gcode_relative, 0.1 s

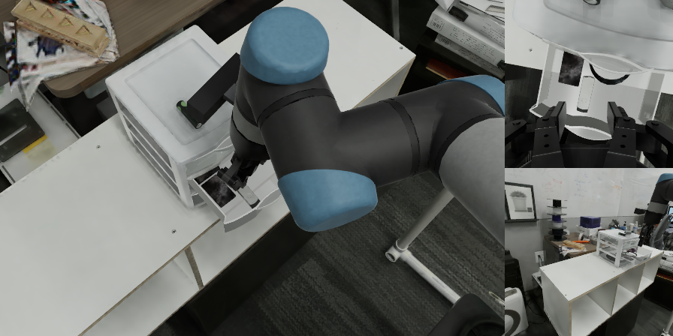R 552 -65 166, 13 3 -99, 21 -98 0, 40. Camera 316 141 785, 34 -30 -89, -65 -76 1

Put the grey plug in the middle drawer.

G91 G1 X0.4 Y-1.5 Z5.5 A0.0 B0.0 C2.2 S40.1
